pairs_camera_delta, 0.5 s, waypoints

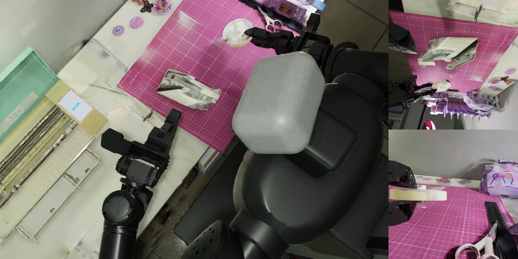R 189 -332 1280, -81 -34 48, 35 38 86, 18. L -49 -33 1041, 30 -53 79, 24 -76 -61, 38. Camera 1216, 0 -27 -96

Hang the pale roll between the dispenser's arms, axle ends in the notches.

R: position x=-55 y=+43 z=-100 rotation rx=+23.2 ry=+12.7 rz=-22.5 grip=-18 | L: position x=+0 y=+0 z=+0 rotation rx=-0.1 ry=+0.1 rz=+0.0 grip=+1
